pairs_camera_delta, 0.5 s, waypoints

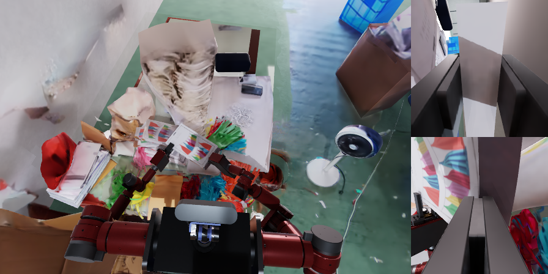R 32 130 1244, -58 -14 80, 59 61 53, 0. L -194 55 1310, 56 -77 31, 1 -37 -93, 21. Camera 1354, 2 -53 -85

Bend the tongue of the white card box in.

R: position x=+12 y=+7 z=-7 rotation rx=+3.9 ry=-5.3 rz=+1.5 | L: grip=-4
